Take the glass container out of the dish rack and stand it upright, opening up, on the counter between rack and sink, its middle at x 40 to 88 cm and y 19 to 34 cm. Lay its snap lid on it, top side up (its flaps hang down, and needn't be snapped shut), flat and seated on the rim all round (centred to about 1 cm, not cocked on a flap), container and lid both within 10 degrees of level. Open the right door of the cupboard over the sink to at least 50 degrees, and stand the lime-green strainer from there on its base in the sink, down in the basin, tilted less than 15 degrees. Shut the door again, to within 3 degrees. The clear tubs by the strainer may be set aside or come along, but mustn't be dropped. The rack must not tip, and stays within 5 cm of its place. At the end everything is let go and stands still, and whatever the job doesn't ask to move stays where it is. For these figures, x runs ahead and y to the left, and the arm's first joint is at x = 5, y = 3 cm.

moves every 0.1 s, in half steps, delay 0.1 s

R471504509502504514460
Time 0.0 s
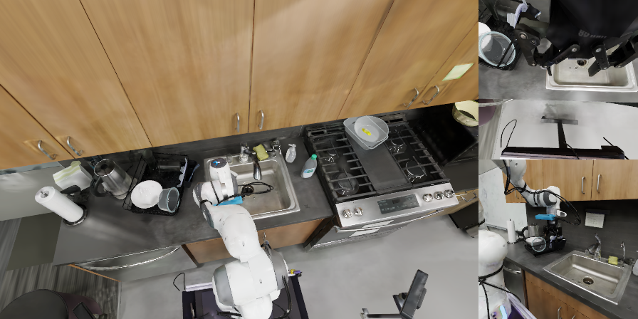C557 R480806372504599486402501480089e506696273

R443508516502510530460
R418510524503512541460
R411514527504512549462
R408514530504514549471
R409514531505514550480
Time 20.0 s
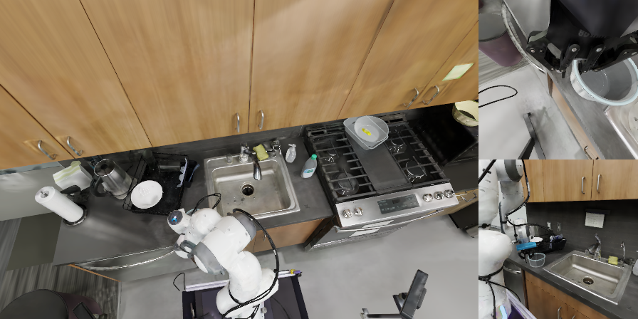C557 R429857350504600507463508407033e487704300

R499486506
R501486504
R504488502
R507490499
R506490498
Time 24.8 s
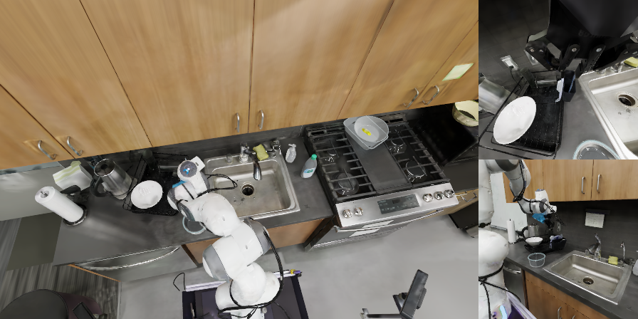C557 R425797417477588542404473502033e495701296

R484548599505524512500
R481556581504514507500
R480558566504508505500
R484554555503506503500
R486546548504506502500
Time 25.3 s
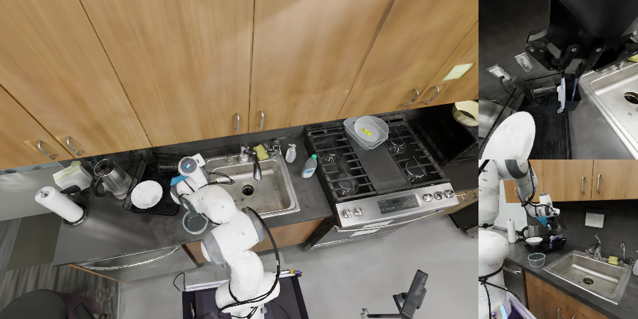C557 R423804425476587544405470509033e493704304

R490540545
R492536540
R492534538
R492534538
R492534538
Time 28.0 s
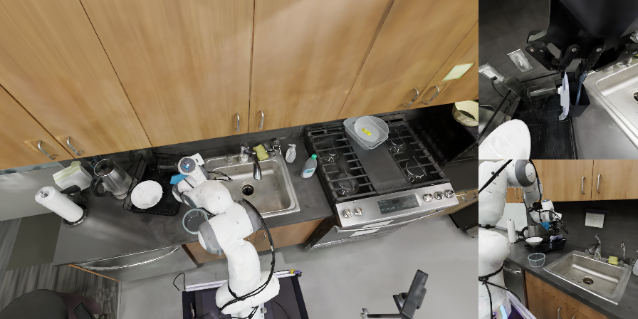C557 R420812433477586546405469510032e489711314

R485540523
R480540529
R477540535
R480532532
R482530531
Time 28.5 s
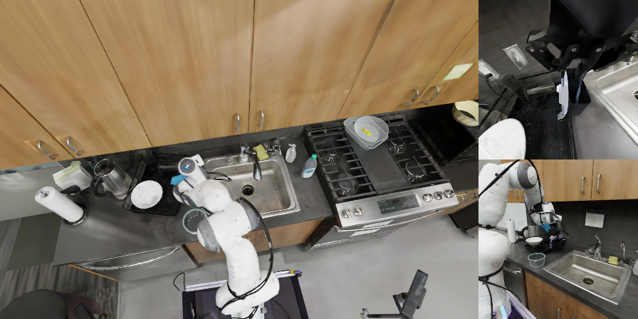C557 R419818435478586545405470511032e488713317

R482526528
R482526528
R482526528503498503500
R482526528
R483526527
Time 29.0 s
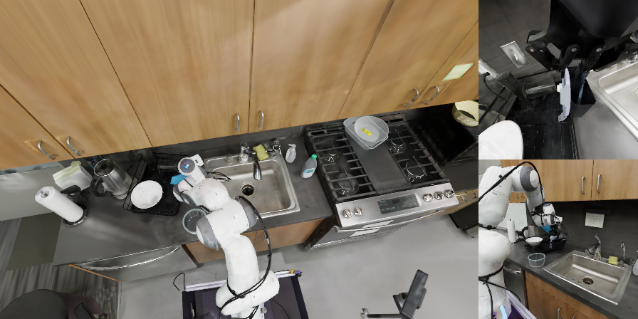C557 R418820436477586545405469510032e487715319

R485522526
R487518522
R488514520
R490510516
R490510516
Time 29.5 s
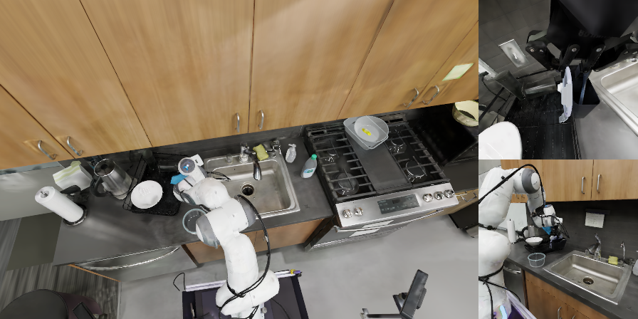C557 R417822438477586545405469510032e486717321

R492510515
R490510513
R492510512
R493508511
R495504507
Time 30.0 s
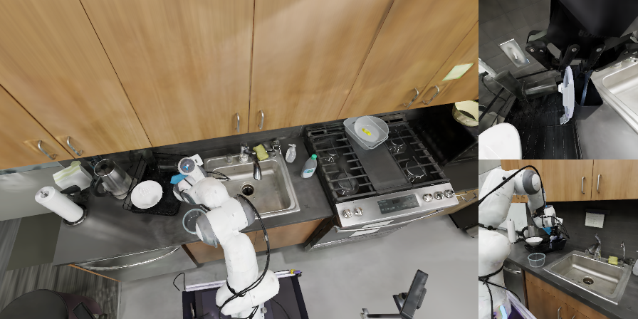C557 R417823439476586546406469510032e486718322

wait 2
R502496499
R503498497
R505498496
R505500496
R502498496
R502498496
R502500496
R502498496
R502498496500500500468
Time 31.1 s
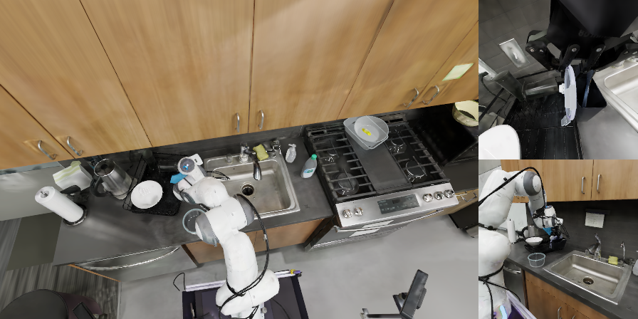C557 R416823440476585546406468509031e485719323

R502500496500500500468
R502500496500500500471
R502500496500500500480
R502500496500500500489
R502500496500500500490
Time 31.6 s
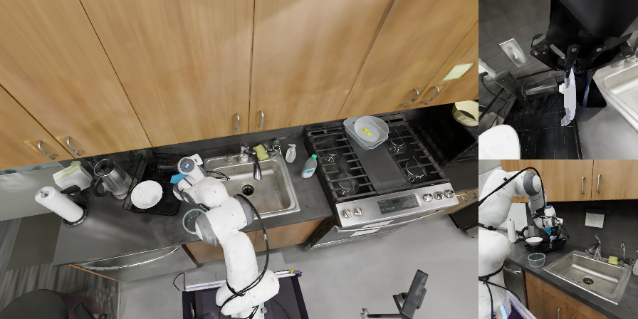C557 R416823440476585546406468509010e485719323

R502500496500500500490
R502498496
R502500496
hold
hold
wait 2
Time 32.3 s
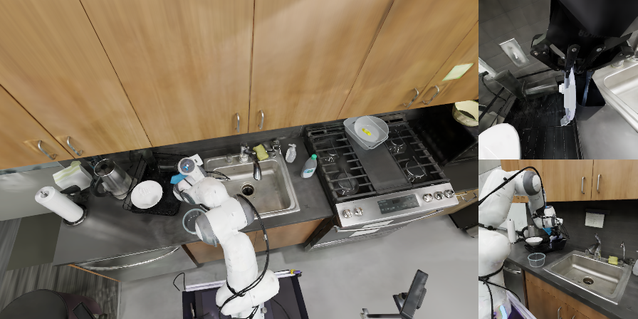C557 R416823439476585546406468509010e487716320

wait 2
R513458481
R525416464
R536378446
R545358432
R549354418
R548358411495500497490
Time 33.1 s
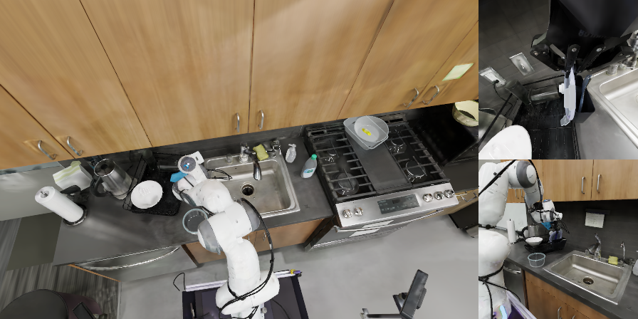C557 R421804434475584549406467509010e491709311

R543382402500494484490
R537404394507488474490
R525442399512484464490
R518470407515482459490
R510494419517482457490
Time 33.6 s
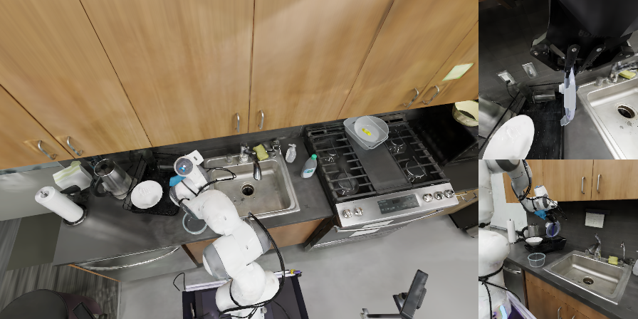C557 R427786418484584552402482499010e497699292

R507506427518484456490
R503508435518484456490
R503506438521484456490
R501500442521484456490
R502498443524484457490
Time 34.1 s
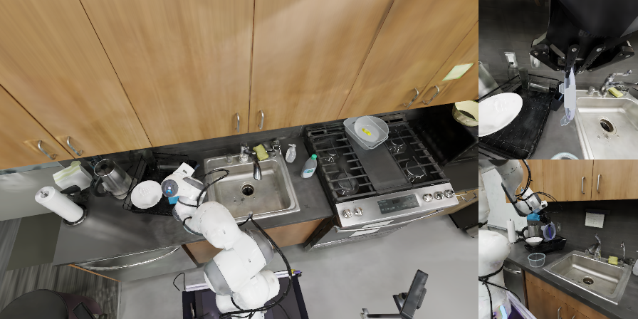C557 R427790404501578562403515482010e498697281

R502494443524486457490
R501494445525484458490
R499492446525484458490
R499492446527484457490
R499490446527484457490
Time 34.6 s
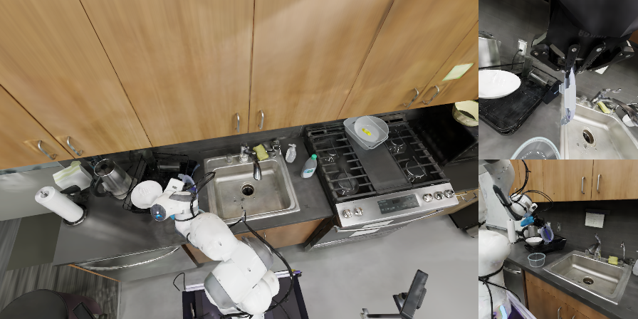C557 R428792392512567573414544474010e498697275

R496490446528482459490
R495488447528482459490
R495488447528482459490
R493488448528482459490
R492488447529480460490
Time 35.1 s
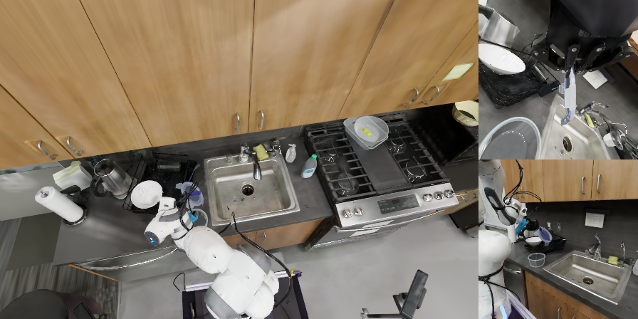C557 R428794382518554582432568471010e498696270

R489488446529480460490
R489488446529480460490
R486490446529478460490
R484494446529478460490
R482506444528476459490
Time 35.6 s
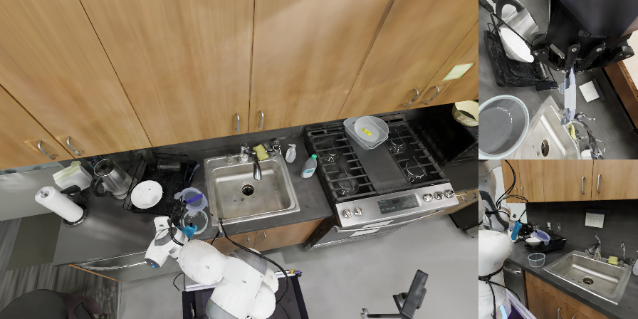C557 R429796371519535592457587475010e496697267

R481518443526474460490
R476544450522476464490
R474562456520476471490
R472570466515480477490
R468584474510482487490
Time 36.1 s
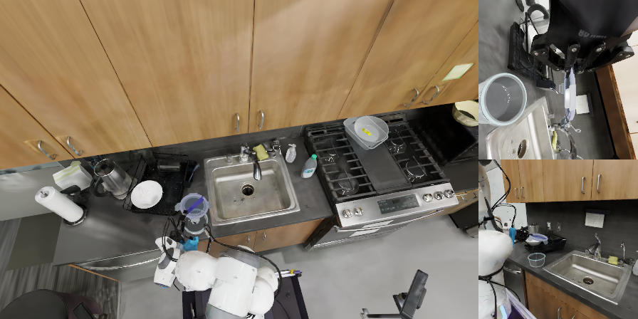C557 R430805361511517598486598484010e491698273

R466592481506486495490
R464594485504486499490
R464578488503490503490
R467572491501494504490
R468562496499496506490
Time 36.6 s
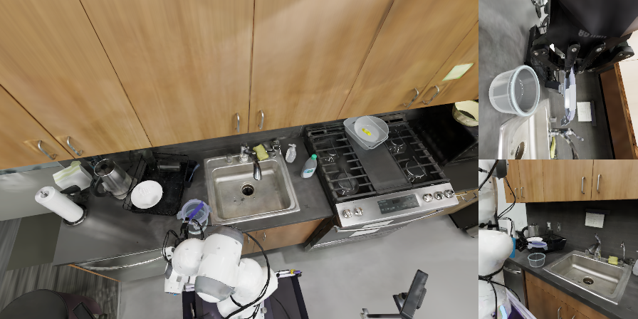C557 R430820358504515599493599486010e482702288

R466554500501498507490
R466546503501500507490
R465540505501500507490
R465534505499500508490
R468530506501502510490
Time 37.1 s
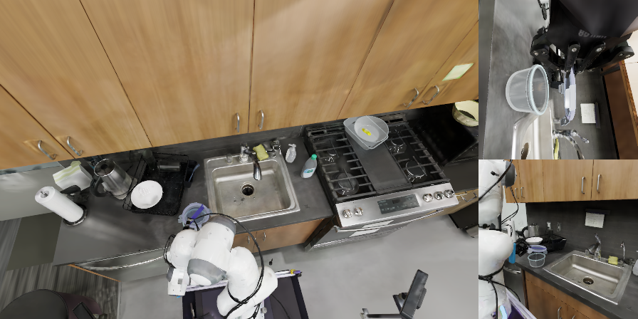C557 R430826358503515599494599485010e476706296

R470526504502502509490
R470524504502502509491
R470526504501500507490
R471520506501500507491
R471514506502500509490
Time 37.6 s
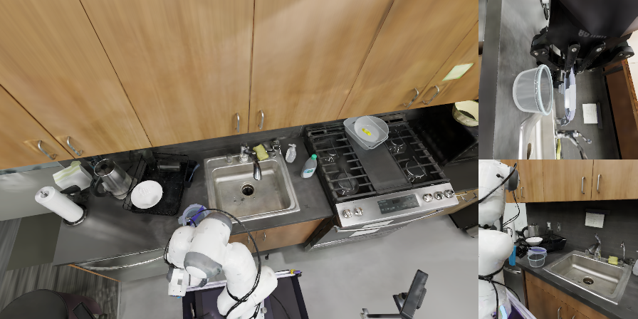C557 R430830357503515599494599485010e473709300

R471508506501502510490
R471504506501502510490
R471502506502502509490
R473502505502502509491
R477504504501500507491
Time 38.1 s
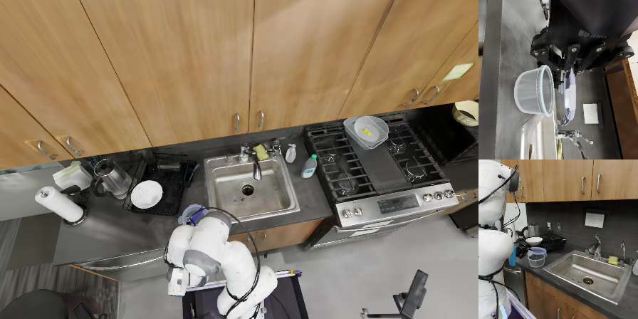C557 R428830358503514599492599486010e472710302

R484506503
R493504501
hold
hold
hold
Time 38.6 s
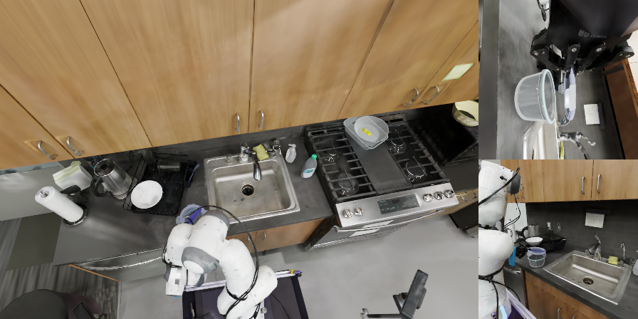C557 R426832358503514599489598486010e471712304

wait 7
R503508503
R503518503
R504520505
R505528503
R506532501
R504534499
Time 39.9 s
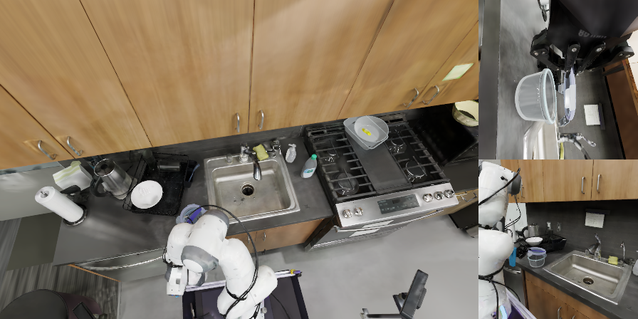C557 R427833359502514599490599486010e470713305

R502528499
R499526496
R496526493
R495526491
R494522492
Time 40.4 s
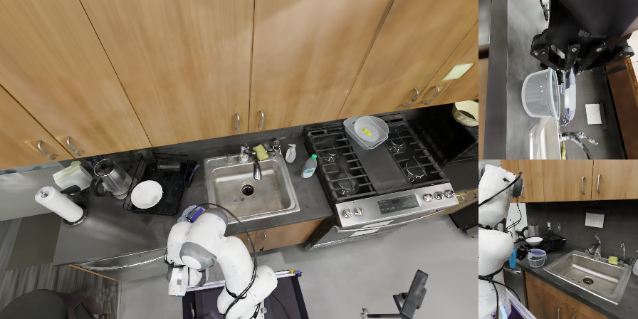C557 R428836358502514599490598486010e469715307

R493518495
R493514498
R494512499
R494510499
R497508500
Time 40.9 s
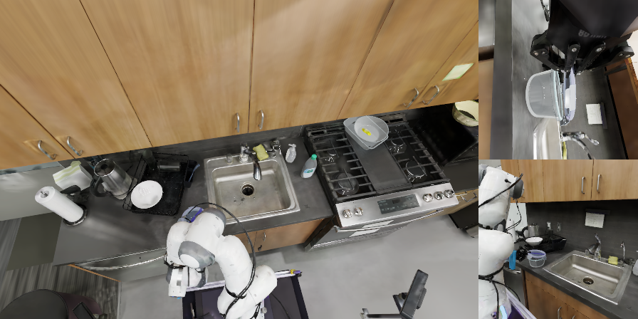C557 R427838357502514599490598486010e467717308

R500504500
hold
hold
hold
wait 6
R502498499500502500514
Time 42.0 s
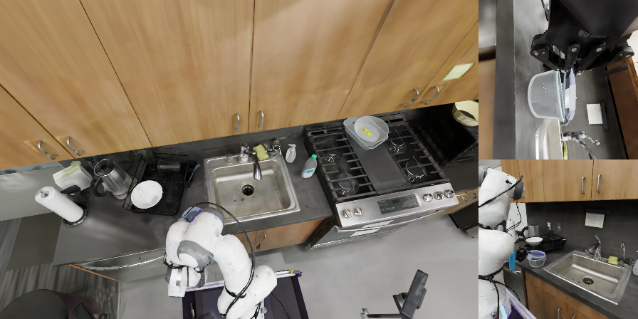C557 R427839357502514599490598486010e466718309

R502498499500502500512
R502498499500502500511
hold
hold
hold
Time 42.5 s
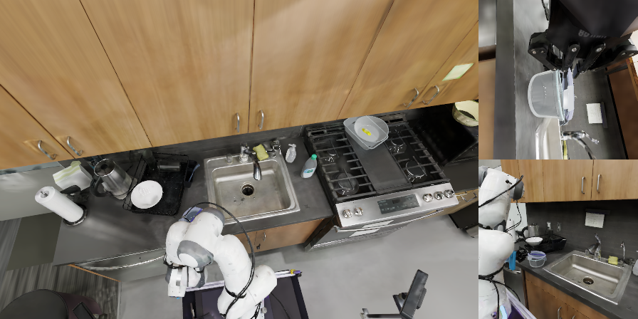C557 R427839357503514599490598486021e466718308

hold
hold
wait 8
R493498488
R486500477
R477498460
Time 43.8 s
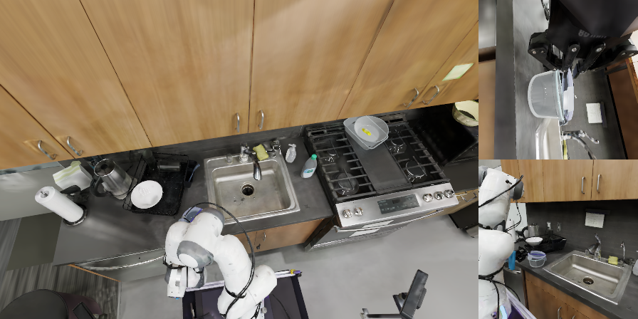C557 R426838355503514599489598486021e466717307

R469498447
R467468442500500503500
R469438440498502507500
R480400470496506511500
R490366501497508515500
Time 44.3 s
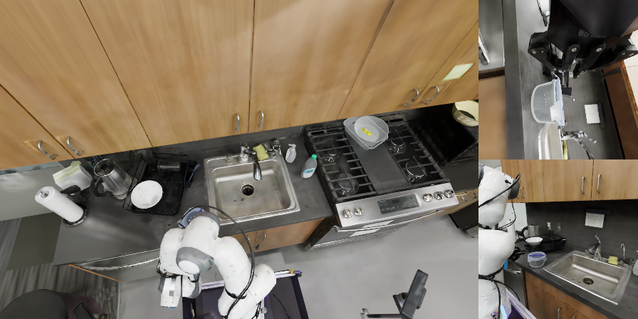C557 R420829345505515599484598486021e470711297

R506354539494508521500
R521350566492508525500
R540360592493510529500
R552370603494512534500
R560382609493512535500
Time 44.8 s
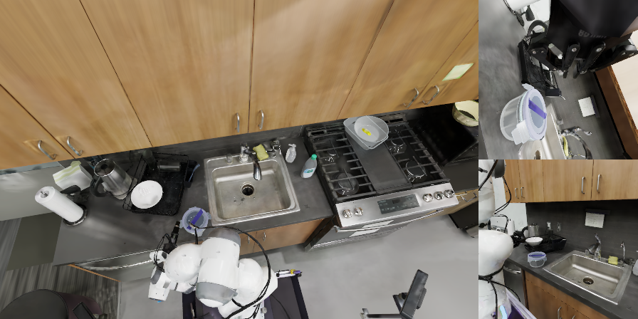C557 R422804357510520597462591485021e488699276

R563394614491514536500
R568398610491514536500
R571400605489514537500
R577402595489512537500
R581400588491512536500
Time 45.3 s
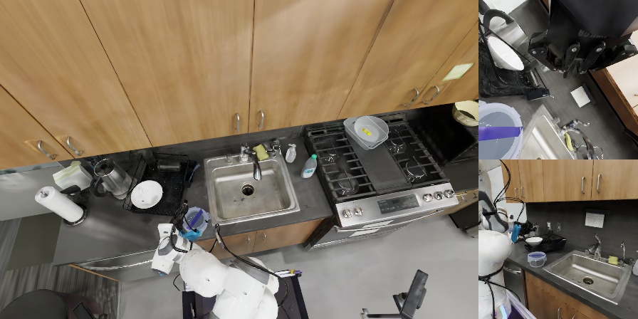C557 R433787375514527595440579486021e500697258

R591398578491512533500
R596398568490510532500
R602400560490510529500
R609400553492508528500
R613402549491508526500
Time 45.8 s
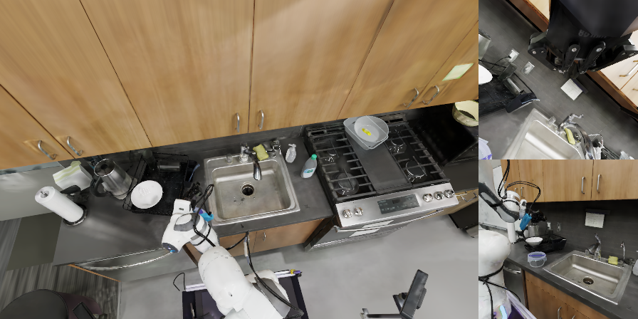C557 R450767388516534593422562491021e509700246

R614404546491508526500
R615404547492508525500
R615404547492506525500
R615406550492506522500
R615406550492506522500
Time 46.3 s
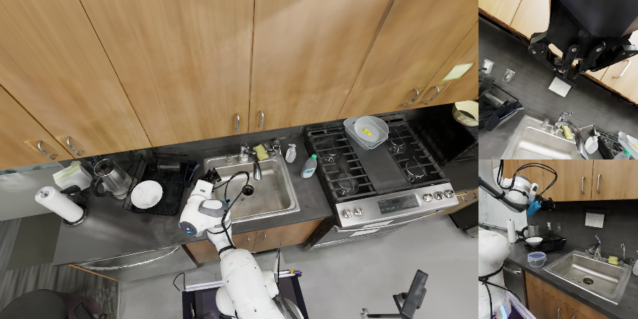C557 R473746396515542589409542496021e517703239

R616408552492508522500
R613408552494508524500
R610410554494506524500
R609410555492506522500
R608410558492506522500
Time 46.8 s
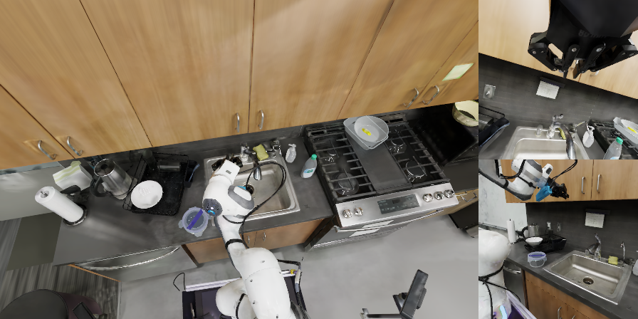C557 R492728403513547587403524501021e523705238

R611410558491508523500
R612412560489510522500
R613412564488510520500
R613412567488510517500
R616412570488512517500
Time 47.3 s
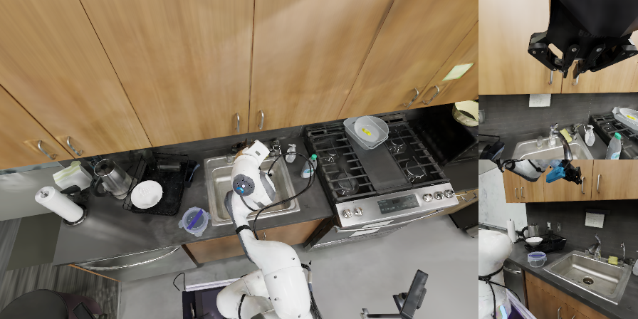C557 R512709409508552585400503507021e530705243

R583442559489508509500
R551470546492506499500
R524496535492502494500
R513508528492502491500
R515510524492500491500
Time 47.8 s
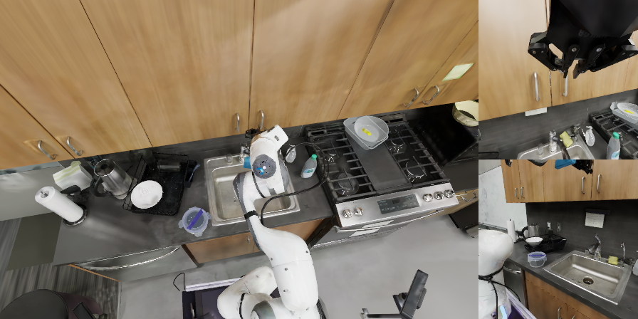C557 R521701414506555584401496510021e532703249

R518510522495500491500
R515506518496500493500
R510504512
R505502506
hold
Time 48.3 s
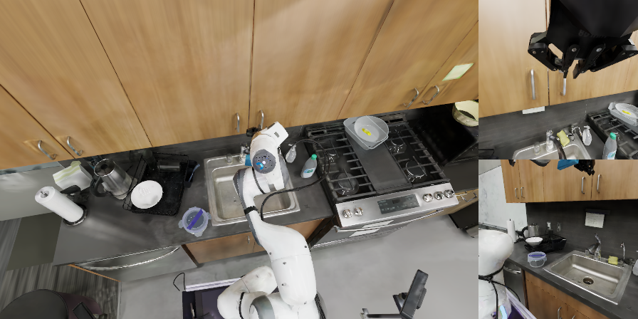C557 R522702417508556582401499510021e531702251

hold
hold
R500500497
R499500496
R499500496
R499500496
R499500496
R499500496
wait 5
R501516517500500500519
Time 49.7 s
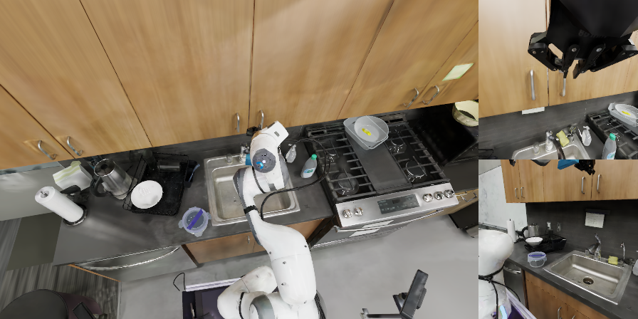C557 R523702417508556582401500510022e531702252

R501528536500500500519
R504536554500500500517
R504540570502500499508
R502536577
R502528574
